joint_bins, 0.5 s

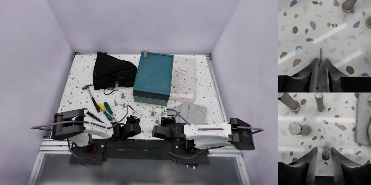R joints 81 59 27 -44 45 73, 122 -160 52, 73 4 -69, 5 -100 -1, 27. L joints -80 87 27 10 -39 -37, 139 23 19, 70 -39 -60, -48 -88 1, 13. Camera -184 -15 979, 50 2 -87, 2 -100 -1

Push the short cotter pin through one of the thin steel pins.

128 129 128 128 128 129 71 128 128 127 130 127 129 38
